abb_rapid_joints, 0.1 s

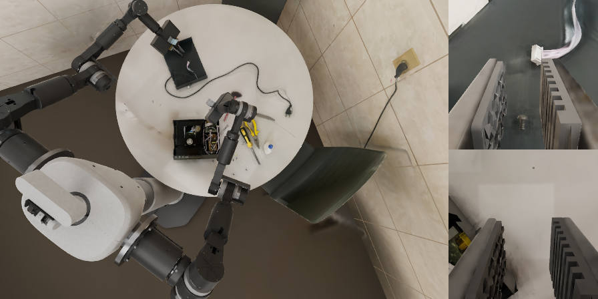R joints -56 100 78 -77 21 105 -68, 546 -48 97, 0 38 -92, 100 -1 0, 19. L joints -137 -89 98 -42 -51 83 84, 699 267 57, 6 -70 -71, -100 -8 0, 15. Camera 298 -293 1338, 10 7 -99, 58 -81 0
T_ROB_R: MoveAbsJ [-56.4,100.0,78.0,-77.4,20.6,104.8,-67.9], vmax, fine, tool0;
T_ROB_R: g_MoveTo 19.1;
T_ROB_L: MoveAbsJ [-137.1,-89.3,98.0,-42.2,-51.1,82.5,83.6], vmax, fine, tool0;
T_ROB_L: g_MoveTo 14.7;

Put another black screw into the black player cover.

T_ROB_R: g_MoveTo 18.4;
T_ROB_L: MoveAbsJ [-136.8,-89.3,98.0,-43.1,-50.8,82.7,82.7], vmax, fine, tool0;
T_ROB_L: g_MoveTo 14.8;
